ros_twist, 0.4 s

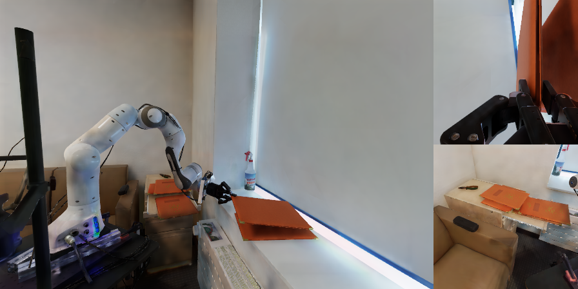R 519 -467 149, 1 -99 -13, -1 13 -99, 17. Camera -348 -858 546, 86 50 -11, 51 -86 3

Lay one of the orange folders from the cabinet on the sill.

twist: {linear: {x: 0.000, y: 0.000, z: -0.001}, angular: {x: 0.00, y: 0.00, z: 0.00}}
gripper: {position: 0.000}
